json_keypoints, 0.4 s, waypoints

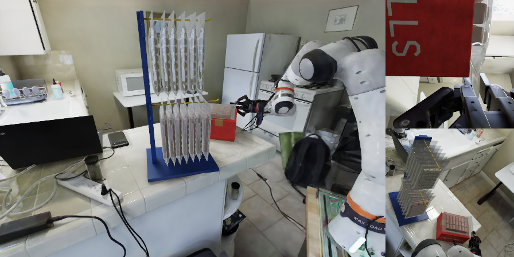R 605 -392 123, 95 31 1, -1 -1 100, 16. Camera 264 652 466, 46 -78 -42, -86 -51 0
{"arm": {"points": [491.1, -428.6, 121.5, 605.5, -391.8, 105.0, 605.2, -392.1, 140.6]}}

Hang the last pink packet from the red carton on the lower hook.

{"arm": {"points": [494.0, -427.4, 121.1, 608.5, -391.2, 103.2, 608.4, -391.2, 139.5]}}
